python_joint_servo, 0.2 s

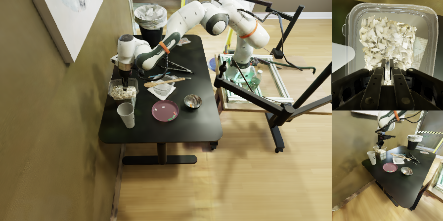R joints 20 52 0 -69 0 132 5, 764 276 186, 18 7 -98, 24 -97 -3, 10. Camera 464 1075 1037, 3 -60 -80, -100 -5 0
arm.servo_j([0.347, 0.907, -0.004, -1.199, 0.000, 2.312, 0.089])
arm.gripper.move(0.010)

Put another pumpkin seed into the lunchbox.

arm.servo_j([0.351, 0.903, -0.007, -1.206, -0.002, 2.317, 0.095])
arm.gripper.move(0.003)
